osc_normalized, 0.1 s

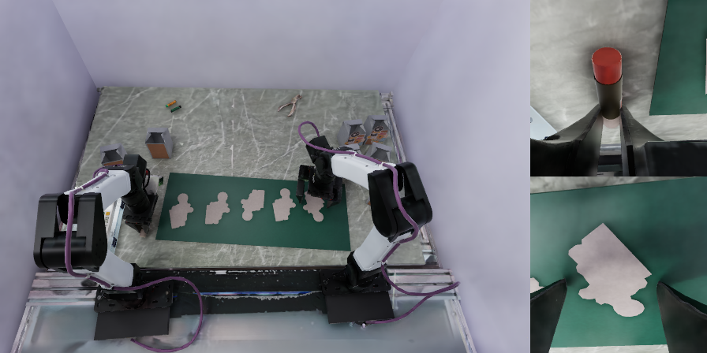R 258 -228 18, 14 -3 -99, -23 -97 0, 86. L 194 303 17, -2 0 -100, -18 -98 0, 17. Camera -160 24 952, 48 -9 -87, -8 -100 6

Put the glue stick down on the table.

[0.002, 0.000, 0.004, 0.000, 0.000, 0.000, -0.96, 0.000, 0.000, 0.000, 0.000, 0.000, 0.000, 1.00]
